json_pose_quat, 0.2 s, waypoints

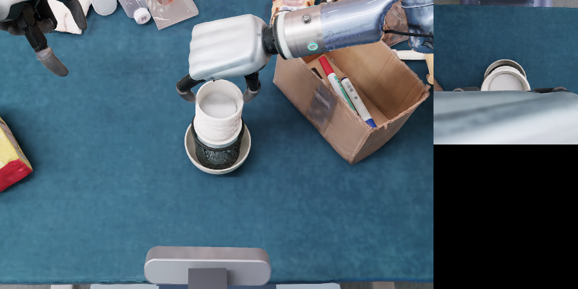R 367 0 220, -26 1 -97, -5 100 2, 70, tips -17 85 129, -31 145 144, -34 76 91, -46 75 79, -60 76 58. L 403 212 283, -23 -63 -74, 97 -7 -24, 86, tips 6 77 133, 18 155 138, 25 79 87, 42 76 78, 55 79 64. Camera -7 -5 859, 42 1 -91, 4 -100 1
{"right": {"position": [0.367, 0.000, 0.220], "rotation": [0.129, 0.027, -0.991, -0.007], "gripper": 0.070, "thumb": [-0.017, 0.085, 0.129], "index": [-0.031, 0.145, 0.144], "middle": [-0.034, 0.076, 0.091], "ring": [-0.046, 0.075, 0.079], "little": [-0.060, 0.076, 0.058]}, "left": {"position": [0.403, 0.212, 0.283], "rotation": [0.152, 0.654, 0.665, -0.327], "gripper": 0.086, "thumb": [0.006, 0.077, 0.133], "index": [0.018, 0.155, 0.138], "middle": [0.025, 0.079, 0.087], "ring": [0.042, 0.076, 0.078], "little": [0.055, 0.079, 0.064]}}

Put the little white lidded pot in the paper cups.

{"right": {"position": [0.368, -0.008, 0.239], "rotation": [0.129, 0.026, -0.991, -0.009], "gripper": 0.078, "thumb": [-0.017, 0.086, 0.128], "index": [-0.031, 0.144, 0.144]}, "left": {"rotation": [0.152, 0.654, 0.664, -0.328], "gripper": 0.092, "thumb": [0.006, 0.078, 0.132]}}
